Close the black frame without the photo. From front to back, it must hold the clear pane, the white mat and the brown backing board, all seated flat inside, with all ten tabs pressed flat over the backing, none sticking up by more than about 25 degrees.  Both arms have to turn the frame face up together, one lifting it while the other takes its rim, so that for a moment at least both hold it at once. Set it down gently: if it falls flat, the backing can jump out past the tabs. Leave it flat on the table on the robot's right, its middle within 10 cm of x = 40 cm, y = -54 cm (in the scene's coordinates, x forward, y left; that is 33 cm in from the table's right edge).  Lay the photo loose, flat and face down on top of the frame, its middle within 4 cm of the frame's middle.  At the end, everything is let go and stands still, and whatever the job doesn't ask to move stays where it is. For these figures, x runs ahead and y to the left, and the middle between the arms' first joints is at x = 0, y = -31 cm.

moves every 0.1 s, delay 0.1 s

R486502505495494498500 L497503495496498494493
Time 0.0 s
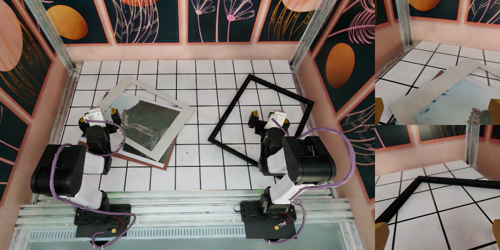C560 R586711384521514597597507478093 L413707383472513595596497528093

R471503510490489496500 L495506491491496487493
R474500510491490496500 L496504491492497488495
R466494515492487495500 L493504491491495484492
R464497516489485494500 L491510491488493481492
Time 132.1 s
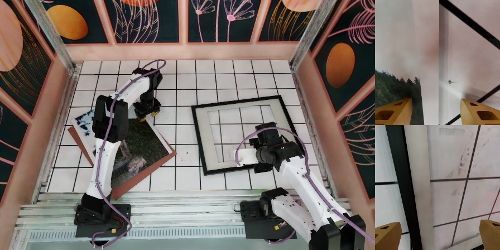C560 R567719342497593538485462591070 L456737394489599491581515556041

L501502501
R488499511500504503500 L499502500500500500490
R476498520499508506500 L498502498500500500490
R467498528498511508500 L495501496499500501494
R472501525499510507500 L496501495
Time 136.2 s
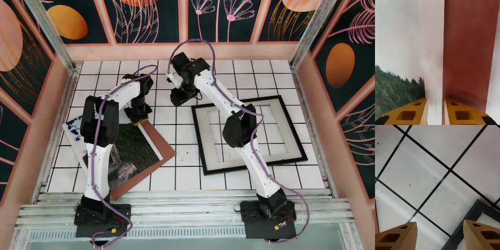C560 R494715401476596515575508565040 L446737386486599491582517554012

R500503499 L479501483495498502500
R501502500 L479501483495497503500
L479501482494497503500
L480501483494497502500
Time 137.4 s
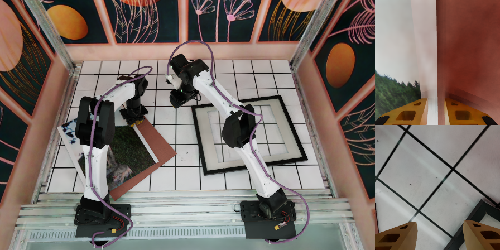C560 R494716400476596514575509566040 L443736387486599493582515555012

L506470498499498497500
L505472494498498498508
L504473493498498498508
L504472494498498498505
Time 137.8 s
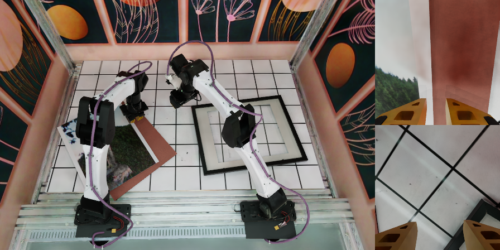C560 R494716400477596514575509566040 L443732387486599493582515554019

L505472494499498497500
L504473494499498497500
L504473494499498497500
L505472495500498497500
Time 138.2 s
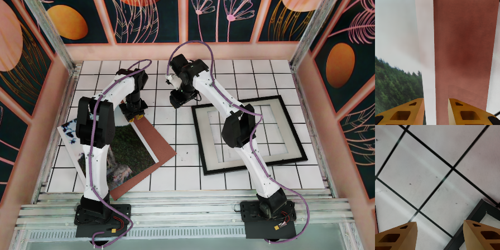C560 R494716400477596514575509566040 L443730387486599491582517554019

L505473496500498497500
L505477495500498497500
L504478495500498497500
L504480495500498497500
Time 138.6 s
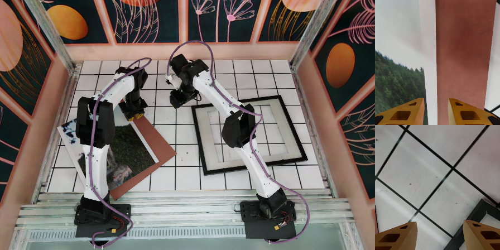C560 R494716400477596514575509566040 L443728387486599491582517554019

L505480496501498497500
L505480496501498497500
L504481497501498497500
L504483498502498498500
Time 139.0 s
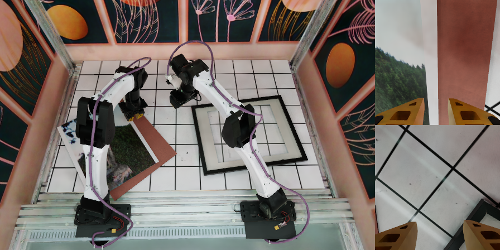C560 R494716400477596514575509566040 L444727386487599490582517554019

L503487499502498498500
L501492499
L501498500
L500502501
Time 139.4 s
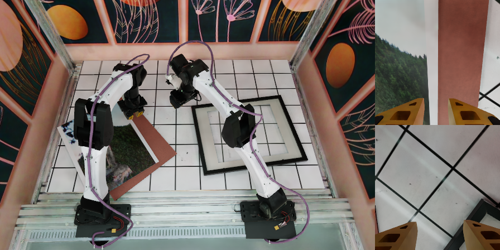C560 R494716400477596514575509566040 L445723386489599491582514556019

L500503501
L500503501
L500503501
L500503501
L500503501
L500502501
L500502501
L500502501
L500502501
L500502501
L500502501
L500502501
L500502501
L491503493501492500506
L482504485502484500506
L474503477503477500509
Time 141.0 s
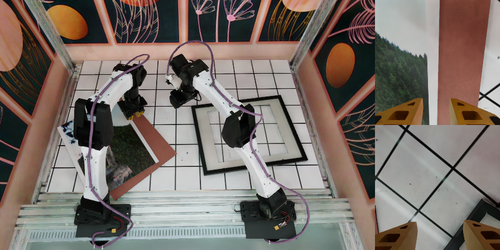C560 R494716400477596514575509566040 L444725383488599489579516559024

L469497478506472499507
R488505492500501500500 L471493485508472499510
R476509485500503500500 L475494488508474498506
R467511479501504500500 L480498489507478498500
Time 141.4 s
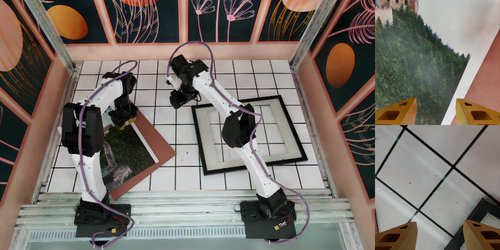C560 R494719398479597511576510564040 L435724376491599489562514577035

R457506479504505502500 L480500487505479498506
R456505482505506503500 L479500486505479499506
R460501488506508504500 L480499487505479499500
R463505491506508503500 L478499485505478499507
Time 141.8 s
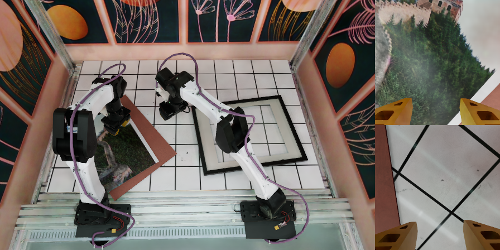C560 R481723388478597510577511562040 L429725370493599490546513588040

R464512490505508502500 L477499484505477499507
R469516492504507501500 L479499486505479499500
R471525492503505500500 L478499484505478499506
R474530494502504499500 L476500481505476499506
